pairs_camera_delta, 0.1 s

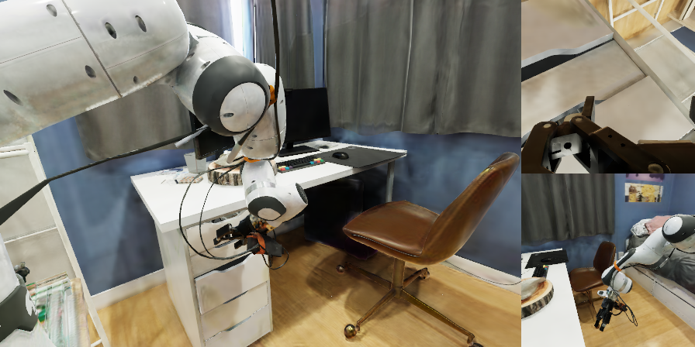R -123 246 876, -70 57 44, -68 -34 -65, 83. Camera 369, -6 -96 -28

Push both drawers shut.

done
